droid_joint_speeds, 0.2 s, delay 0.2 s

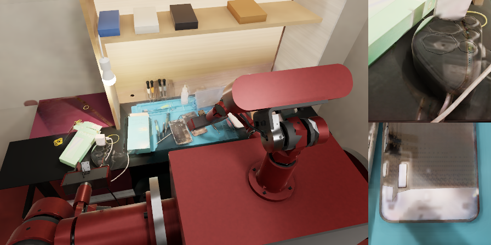R joints 143 -99 -121 -62 10 82 20, 603 -55 51, 52 12 -85, 22 -98 0, 92. L joints -63 -91 105 -131 24 39 -19, 460 425 82, 92 0 -39, 1 -100 2, 92. Camera -185 177 962, 66 -13 -74, -19 -98 0

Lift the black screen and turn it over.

[0.02, -0.01, -0.01, 0.09, 0.00, -0.06, 0.00, 0.18, 0.00, 0.00, 0.00, 0.00, 0.00, 0.00, 0.00, 0.00]
